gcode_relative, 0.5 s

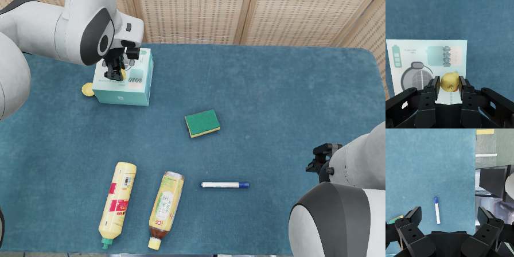R 329 -248 311, -3 -1 -100, -100 -1 3, 85. L 647 213 152, 0 2 -100, -100 -3 0, 29. Camera 238 -17 853, 34 1 -94, 9 -100 2

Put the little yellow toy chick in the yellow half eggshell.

T2 G91 G1 X-0.2 Y58.5 Z-1.3 A0.0 B0.0 C0.0 S0.0
